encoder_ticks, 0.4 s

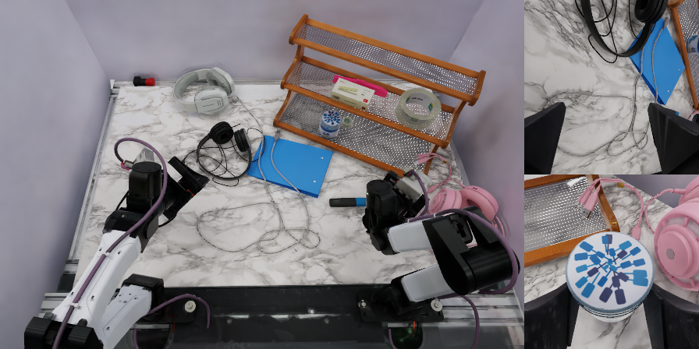R joints 17 84 12 45 61 23, 289 -361 70, 66 -71 -23, -73 -68 2, 61. L joints -11 51 30 -16 5 -52, 269 214 139, 77 -23 -60, 31 -69 66, 89. Camera -160 37 961, 50 0 -87, 0 -100 0
2240,3007,2185,2561,2746,2312,61,1928,2623,2385,1866,2109,1460,89

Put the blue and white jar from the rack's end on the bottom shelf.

2226,3072,2224,2676,2619,2209,45,1928,2623,2385,1866,2109,1460,89
